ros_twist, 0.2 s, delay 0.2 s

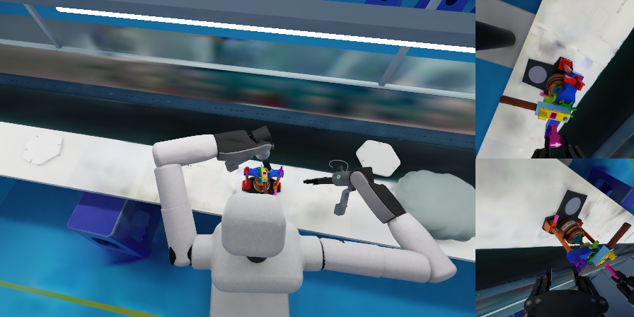R 339 -250 244, 29 57 -77, -31 82 49, 34. L 386 -59 292, 8 -21 -97, 94 35 1, 22. Camera -113 34 1297, 47 3 -88, 2 -100 -2

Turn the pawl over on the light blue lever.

right_twist: {linear: {x: 0.000, y: 0.000, z: 0.000}, angular: {x: 0.00, y: 0.00, z: 0.00}}
right_gripper: {position: 0.033}
left_twist: {linear: {x: -0.008, y: 0.003, z: 0.000}, angular: {x: 0.06, y: -0.03, z: -1.52}}
left_gripper: {position: 0.000}
